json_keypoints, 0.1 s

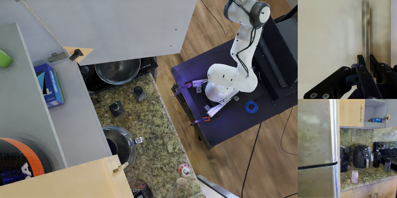R 288 -218 669, 50 81 -30, -85 52 -1, 13. Camera 540 116 1469, -8 -17 -98, -90 44 0
{"arm": {"points": [227.6, -315.6, 704.6, 301.7, -226.6, 669.1, 273.3, -209.3, 668.9]}}

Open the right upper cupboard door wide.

{"arm": {"points": [230.8, -328.1, 708.4, 298.6, -236.6, 669.3, 281.5, -226.2, 669.3]}}
